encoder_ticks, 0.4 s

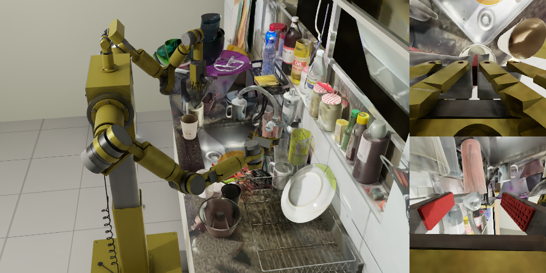R joints -48 94 -130 51 96 -35 -69, 681 42 312, 38 91 -19, -91 41 13, 78. L joints -130 -76 112 -117 -46 143 -4, 409 425 316, -1 -3 -100, -70 -72 3, 0. Camera 160 -1614 1462, 11 82 -56, 99 -14 0
1505,3119,570,2632,3139,1646,1257,78,573,1182,3319,719,1527,3673,2005,0

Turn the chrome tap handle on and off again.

1518,3143,579,2589,3163,1659,1140,79,573,1182,3319,719,1527,3673,2005,0
